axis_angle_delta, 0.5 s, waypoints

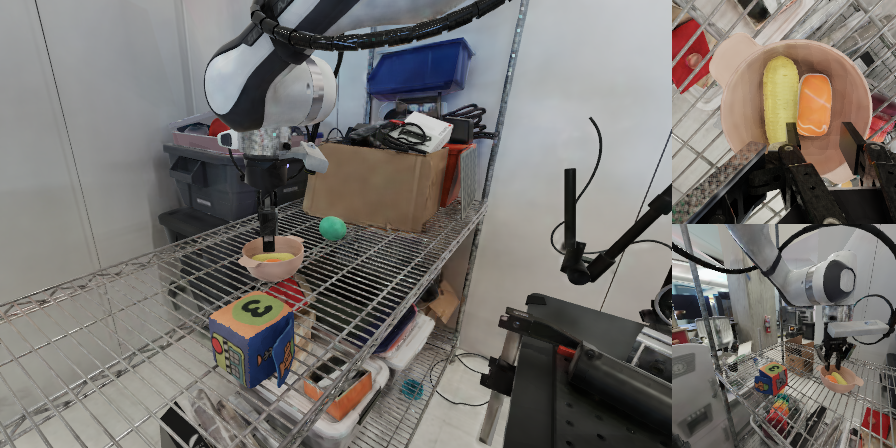R 779 -74 79, 1 -1 -100, -71 70 -2, 36. Camera 354 333 345, 52 -77 -37, -82 -57 4

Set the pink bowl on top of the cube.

position: -5.0 1.6 4.7; rotation: -0.19 -0.23 0.95 16.0; gripper: 2.9
